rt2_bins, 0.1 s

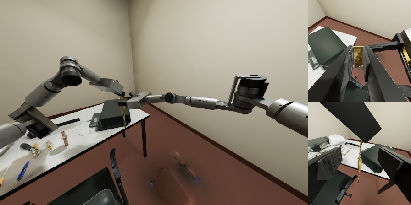R 679 181 384, 41 88 -25, 91 -42 2, 72. L 698 202 423, 69 -32 -65, -42 -91 0, 16. Base. Camera 122 0 648, 90 0 -44, 0 -100 0

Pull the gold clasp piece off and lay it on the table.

0 132 135 122 127 130 128 3 128 128 128 128 128 128 255 128 128 128
